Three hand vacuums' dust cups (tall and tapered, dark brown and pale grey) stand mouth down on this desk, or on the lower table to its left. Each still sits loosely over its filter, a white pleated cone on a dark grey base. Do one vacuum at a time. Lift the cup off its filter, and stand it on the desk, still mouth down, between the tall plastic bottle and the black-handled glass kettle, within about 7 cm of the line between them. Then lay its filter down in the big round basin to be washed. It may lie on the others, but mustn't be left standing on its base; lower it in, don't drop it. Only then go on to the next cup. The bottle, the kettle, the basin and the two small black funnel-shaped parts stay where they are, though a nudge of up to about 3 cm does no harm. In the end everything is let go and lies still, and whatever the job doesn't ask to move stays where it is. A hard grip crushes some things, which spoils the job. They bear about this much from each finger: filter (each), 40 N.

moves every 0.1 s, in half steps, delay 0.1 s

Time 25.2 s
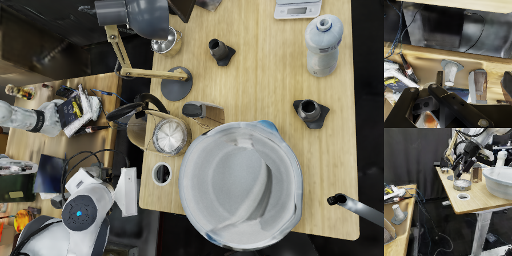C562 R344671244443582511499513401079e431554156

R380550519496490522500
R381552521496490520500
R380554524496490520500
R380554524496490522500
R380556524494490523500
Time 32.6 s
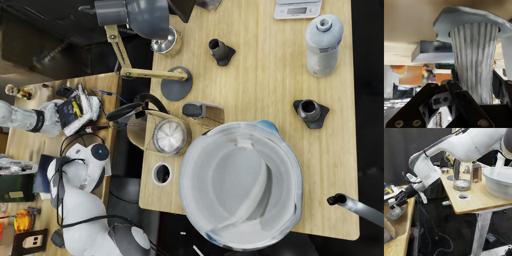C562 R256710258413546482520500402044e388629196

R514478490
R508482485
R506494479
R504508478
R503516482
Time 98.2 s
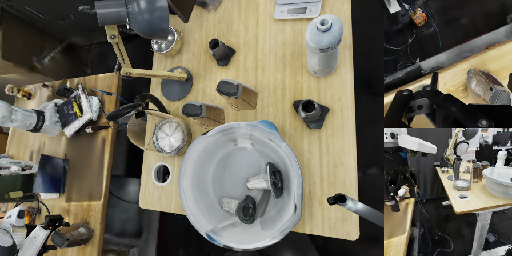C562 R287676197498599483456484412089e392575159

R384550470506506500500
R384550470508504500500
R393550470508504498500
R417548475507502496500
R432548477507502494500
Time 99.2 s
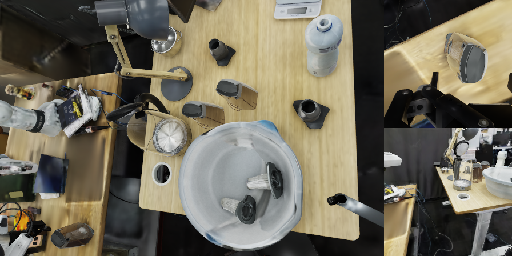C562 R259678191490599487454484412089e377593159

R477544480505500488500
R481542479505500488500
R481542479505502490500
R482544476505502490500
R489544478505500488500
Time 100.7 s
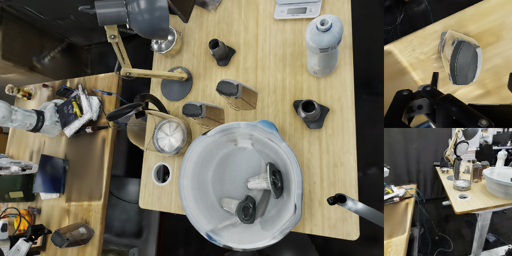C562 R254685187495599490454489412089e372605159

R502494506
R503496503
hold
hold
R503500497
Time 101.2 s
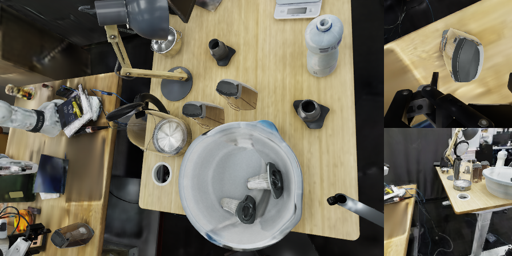C562 R254684188495599490454489412089e371606159

R503500497
R503500497
R503500497
R503502497500502500500
R503506497
R498534494500510500500
R493562490501518502500
R486584488501524504500
R479596487501520504500
R478598490502514506500
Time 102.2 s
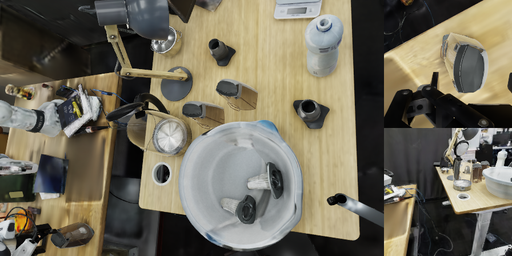C562 R255693187497599491446490416089e371608158

R477580494500508506500
R478562496500506506500
R480534498500504506460
R479514498500504508460
R476502497500502508460
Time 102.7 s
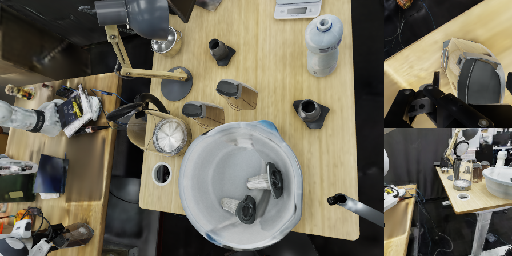C562 R256705186497600491444491418075e369613158

R476500497500502508460
R478500496500502508460
R479500498500502508460
R483502499500502506460
R487502500499502504460
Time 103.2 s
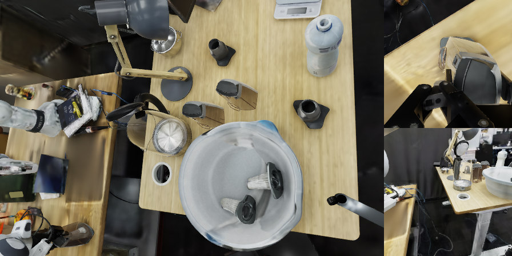C562 R253705186495599491444490418058e369613158

R494502500
R496502499
hold
hold
R498484501
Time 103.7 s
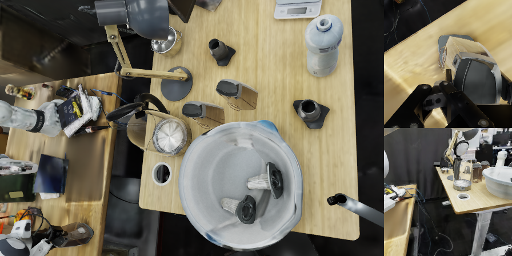C562 R253705186493599491443489418058e369612158

R498464501
R498420501
R502380499
R510348499
R520328498498498494490
R525368499500498492490
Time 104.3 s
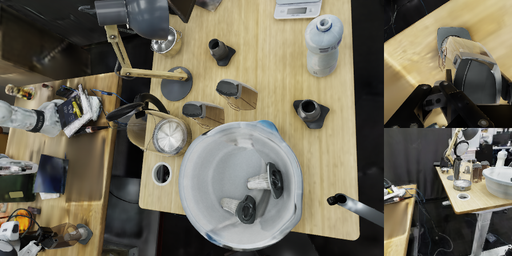C562 R249688186490599491444487418058e370610158

R527418500500500492490
R528464502500500492490
R526488505502500491490
R526492505501500489490
R526492505502500491490
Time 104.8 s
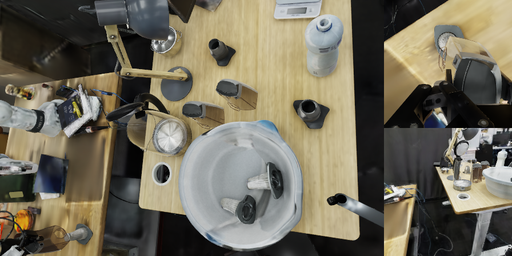C562 R250679185490599491443487419058e371606158

R521490506502498493490
R514488506
R509488503
R507488502
R504494501
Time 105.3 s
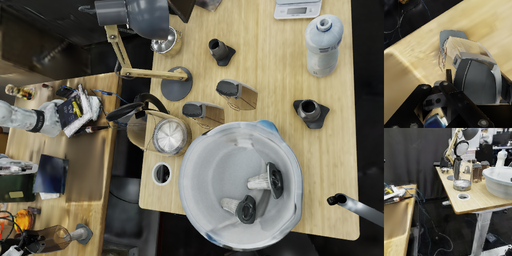C562 R252678186494599492444490418058e371605158

R502498499
hold
R501504498
R501504498
R501504498
R499502498
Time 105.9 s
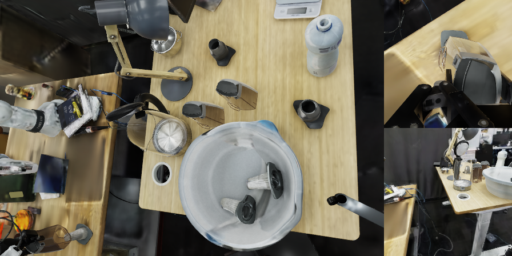C562 R253678186494599492443490418058e371605158

hold
hold
hold
hold
hold
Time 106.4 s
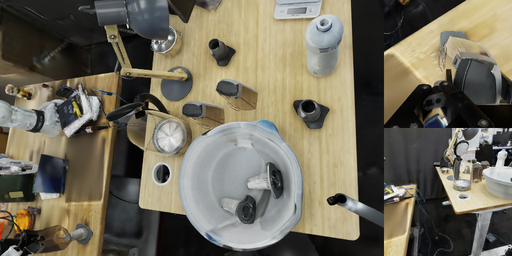C562 R253678186494599491443489418058e372603158

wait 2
R522486512
R547472523
R547472523
R564466527
R576466525
R588468528
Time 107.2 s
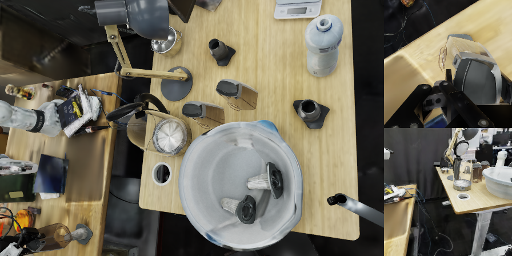C562 R260673190494599491444489418058e377593158

R597468529500500500490
R602468532
R602468534
R601470536
R599472537
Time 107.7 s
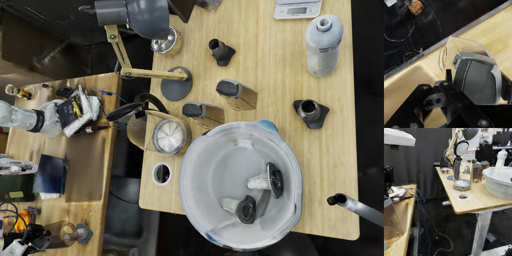C562 R277668195496599490444489418058e388578157

R597472538
R596472540
R594472541503502503490
R592472541
R590470544
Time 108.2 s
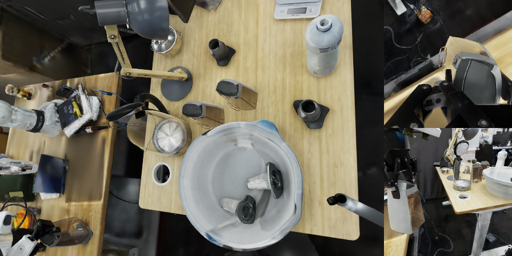C562 R295664200497599490444490418058e401567156

R589470544
R587470547
R585470547
R583470548504502505490
R582468550
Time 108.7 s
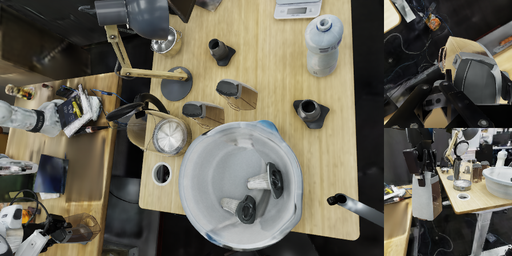C562 R313660206498599490444490418058e413559155

R580468551504508505490
R581468553504514505490
R581468553504518505490
R579468553504524505490
R579466553504530505490
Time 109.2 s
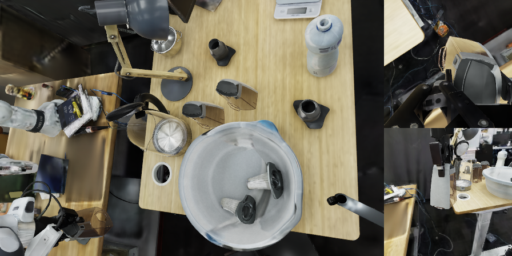C562 R330657212498599490439491421058e424555153

R579466553504538505490
R577466554504542505490
R577466556504542505490
R577466556504542505490
R578466558504544505490
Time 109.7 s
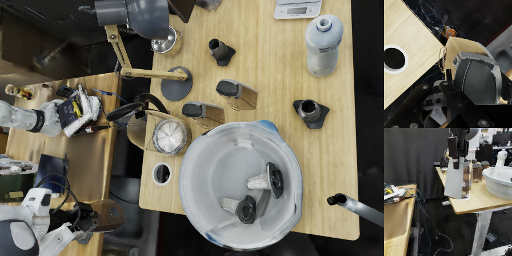C562 R347654219497599490425491434058e435552150

R578464558506544505490
R576464558506544505490
R576464558506544505490
R577464560504544505490
R579464562503544503490
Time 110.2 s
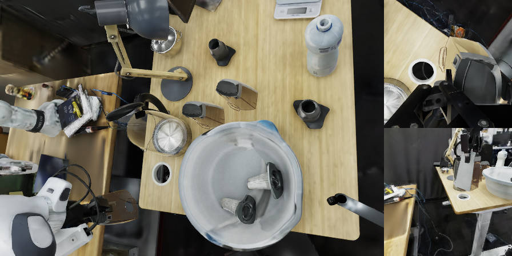C562 R363651226495600492412492453058e444551147

R579464562503544503490
R581464561503544503490
R581462561502544501490
R583462561502544501490
R586462562501544502490
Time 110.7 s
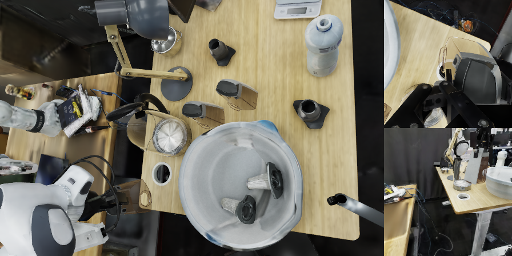C562 R379648234493600494404492474058e451551144

R585462560501544502490
R587462561501544502490
R587462561500544500490
R587462561500544500490
R588462563500544500490
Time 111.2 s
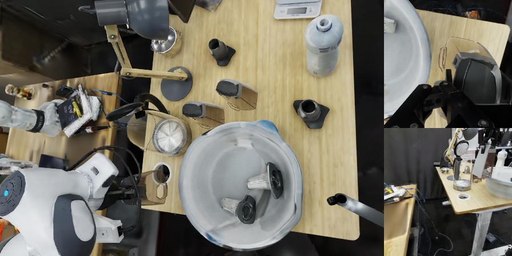C562 R396646241492600496400492496058e455551141

R587462566500544500490
R587460568500544500490
R588458571500544500490
R590458575500544500490
R590458577500544500490
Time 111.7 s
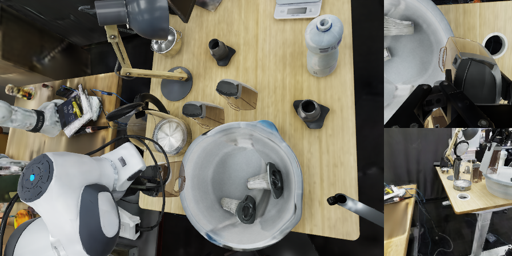C562 R411644249491600498402491519058e457551140

R591460579499534498490
R589462582499524498490
R591466585499518496490
R592468589499512496490
R593470593499508496490
